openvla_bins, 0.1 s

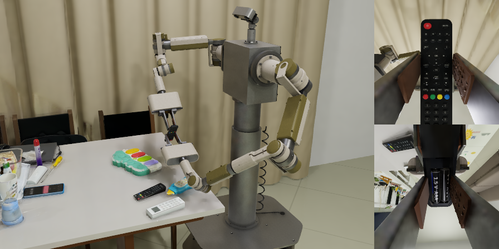R -73 9 1770, 27 88 -39, 94 -14 32, 26. L -75 58 1802, -33 -59 73, -94 13 -32, 40. Camera 871, 0 -94 -34

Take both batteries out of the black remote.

127 128 128 128 128 128 71 128 128 128 128 128 128 0
